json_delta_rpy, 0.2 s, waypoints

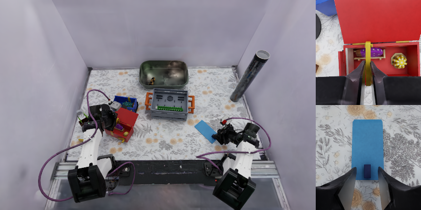R 183 -286 69, 65 53 -54, 63 -78 0, 40. L 241 300 95, 61 -28 -74, -44 -90 -3, 8. Camera -196 38 975, 54 1 -84, 0 -100 -1

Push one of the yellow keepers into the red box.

{"right": {"position": {"x": -0.1, "y": 0.6, "z": 0.0}, "rotation": {"roll": -0.2, "pitch": -0.5, "yaw": 0.1}, "grip": 0.43}, "left": {"position": {"x": -12.0, "y": 4.0, "z": 0.0}, "rotation": {"roll": 1.1, "pitch": 3.0, "yaw": 1.6}, "grip": 0.00}}
